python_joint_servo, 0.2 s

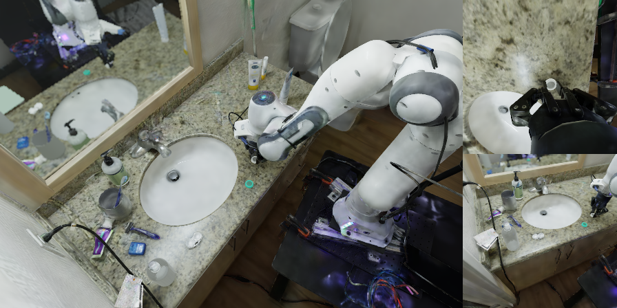R joints -17 1 16 -153 1 154 -75, 418 -3 13, 0 0 -100, -96 30 0, 30. Camera 209 555 974, 27 -46 -85, -87 -50 0
arm.servo_j([-0.291, 0.019, 0.286, -2.671, 0.016, 2.688, -1.313])
arm.gripper.move(0.030)

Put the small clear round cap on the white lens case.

arm.servo_j([-0.289, 0.008, 0.288, -2.673, 0.023, 2.679, -1.315])
arm.gripper.move(0.000)
